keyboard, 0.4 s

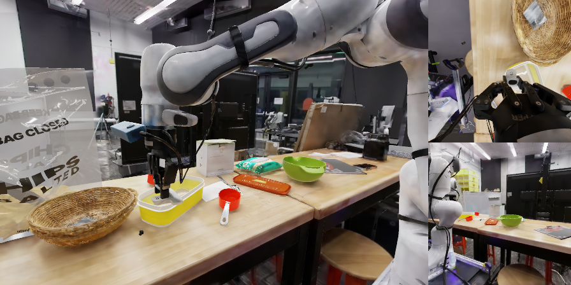R -128 216 478, 0 100 -1, -61 0 79, 33. Camera 323, 1 18 98, 100 -3 0

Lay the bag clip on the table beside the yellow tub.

> d52 f10 s17 q14 x33
